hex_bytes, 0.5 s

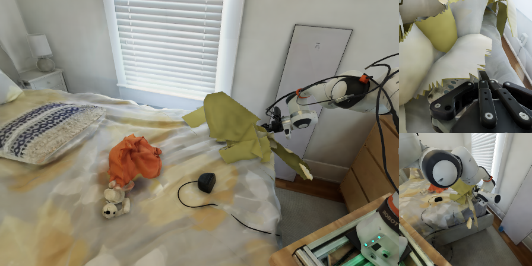R 357 696 1067, -86 46 22, 30 12 95, 0. Camera 712, 2 56 83, 100 -4 0

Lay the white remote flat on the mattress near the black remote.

7A38816F6800800800FF3
